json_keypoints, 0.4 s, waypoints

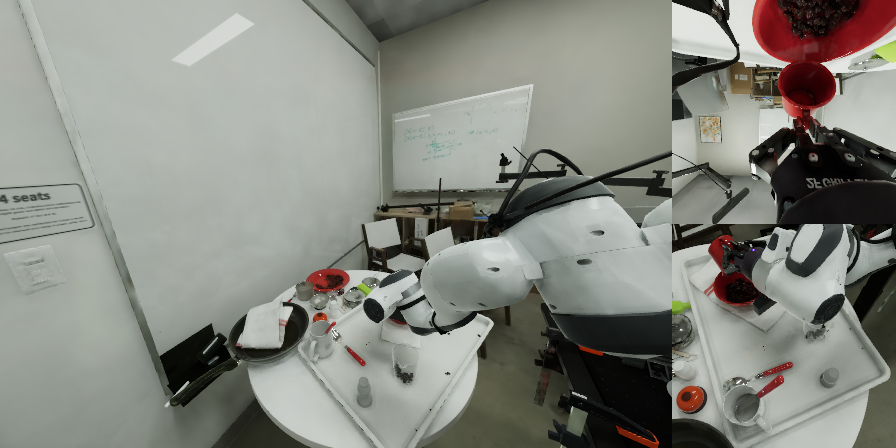R 617 -242 185, 2 -98 -22, 100 2 -2, 13. Camera 391 557 658, 55 -79 -26, -83 -55 -7
{"arm": {"points": [614.5, -124.8, 211.8, 600.3, -242.2, 185.8, 633.3, -241.4, 185.2]}}

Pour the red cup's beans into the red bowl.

{"arm": {"points": [617.3, -125.4, 211.0, 611.5, -243.5, 188.3, 631.5, -242.7, 188.1]}}
